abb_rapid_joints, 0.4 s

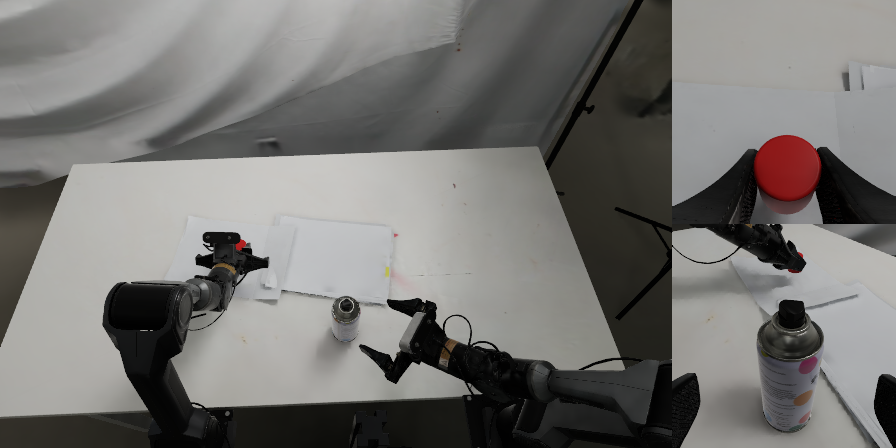R joints 59 73 -10 -1 -35 0, 175 -46 158, 52 75 -40, 82 -57 0, 99. L joints -3 110 -35 1 -34 -2, 417 265 59, 81 -7 -59, -8 -100 0, 31. Camera -84 44 943, 54 -1 -84, -4 -100 -1
T_ROB_R: MoveAbsJ [59.4,72.9,-9.8,-0.5,-34.6,-0.2], vmax, fine, tool0;
T_ROB_R: g_MoveTo 99.5;
T_ROB_L: MoveAbsJ [-3.5,109.8,-35.2,1.4,-33.7,-2.5], vmax, fine, tool0;
T_ROB_L: g_MoveTo 31.3;

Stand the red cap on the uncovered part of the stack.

T_ROB_R: g_MoveTo 99.7;
T_ROB_L: MoveAbsJ [-12.3,109.4,-38.9,1.8,-28.8,-3.0], vmax, fine, tool0;
T_ROB_L: g_MoveTo 0.0;
